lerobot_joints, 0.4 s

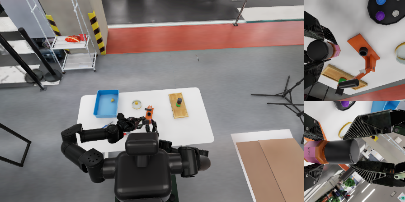R joints -16 -36 70 -111 -3 30 -55, 448 -56 98, 98 15 -10, 18 -70 69, 44. L joints -68 52 -96 -130 161 -32 30, 417 -12 149, 42 -58 -70, 54 -47 70, 42. Camera -188 -29 1405, 54 -4 -84, -6 -100 1
{"right_j1.pos": -15.9, "right_j2.pos": -35.7, "right_j3.pos": 70.1, "right_j4.pos": -110.7, "right_j5.pos": -3.4, "right_j6.pos": 30.4, "right_j7.pos": -54.8, "right_grip.pos": 46, "left_j1.pos": -67.6, "left_j2.pos": 52.0, "left_j3.pos": -96.4, "left_j4.pos": -130.5, "left_j5.pos": 161.4, "left_j6.pos": -32.3, "left_j7.pos": 30.3, "left_grip.pos": 45}

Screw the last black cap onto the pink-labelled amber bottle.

{"right_j1.pos": -15.9, "right_j2.pos": -35.7, "right_j3.pos": 70.1, "right_j4.pos": -110.9, "right_j5.pos": -3.4, "right_j6.pos": 30.0, "right_j7.pos": -54.6, "right_grip.pos": 0, "left_j1.pos": -78.3, "left_j2.pos": 51.6, "left_j3.pos": -106.5, "left_j4.pos": -123.8, "left_j5.pos": 133.2, "left_j6.pos": -6.8, "left_j7.pos": 33.1, "left_grip.pos": 0}
